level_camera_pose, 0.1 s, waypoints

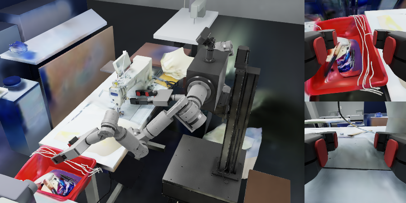R -133 1191 1803, -95 16 28, 29 5 95, 106. L -483 1099 1116, -64 66 40, 53 0 85, 106. Camera 1363, 0 56 83, 100 0 0
R467798701405516528529505595106 L379775529436566540553500585106

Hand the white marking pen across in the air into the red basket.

R472798701406517529530507595106 L379775529436566540552500585106
